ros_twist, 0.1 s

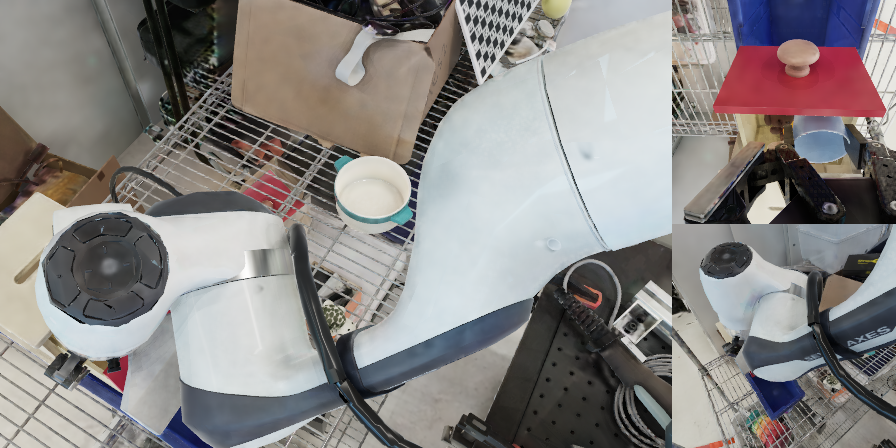R 748 327 227, 44 -2 -90, -5 100 -5, 48. Camera 393 402 847, 29 -45 -84, -84 -54 0

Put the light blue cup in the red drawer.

twist: {linear: {x: 0.000, y: -0.003, z: -0.004}, angular: {x: 0.00, y: 0.00, z: 0.00}}
gripper: {position: 0.009}
